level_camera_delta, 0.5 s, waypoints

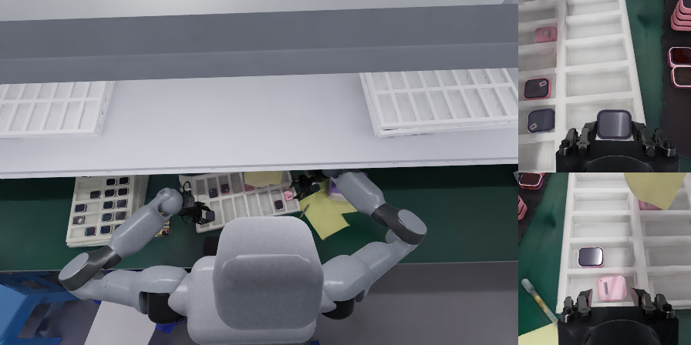R 139 1283 434, -45 89 -10, -21 0 98, 58. L -255 1271 318, 40 92 5, 11 0 -99, 50. Camera 1343, -2 92 39, 100 2 0

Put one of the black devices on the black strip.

R500500500500500500499 L545508401500508500488
